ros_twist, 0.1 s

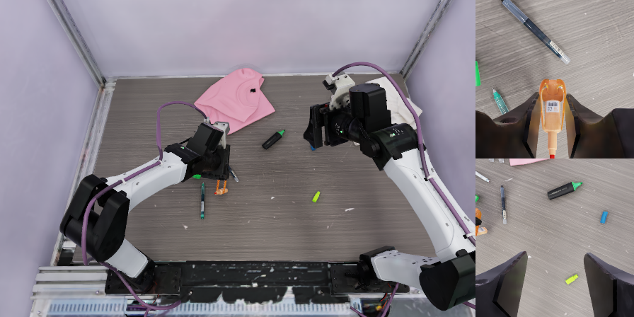R 316 -163 264, 68 42 -60, 41 -90 -17, 62. L 294 90 82, 45 -31 -84, -27 -94 21, 25. Camera -159 15 966, 49 3 -87, 0 -100 -3

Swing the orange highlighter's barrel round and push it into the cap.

right_twist: {linear: {x: -0.035, y: 0.108, z: -0.041}, angular: {x: -0.14, y: -0.07, z: 0.33}}
right_gripper: {position: 0.051}
left_twist: {linear: {x: 0.008, y: -0.015, z: 0.112}, angular: {x: -0.75, y: -1.11, z: -0.19}}
left_gripper: {position: 0.000}
